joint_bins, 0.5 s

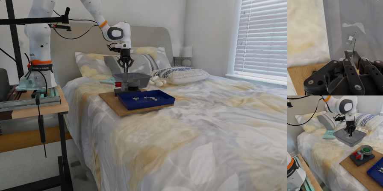R joints 20 20 -12 -126 7 146 95, 555 76 162, 1 1 -100, 100 -5 1, 16. Camera 164 -1309 344, 35 90 -25, 93 -36 0

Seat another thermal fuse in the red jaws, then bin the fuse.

124 132 128 136 129 123 120 81
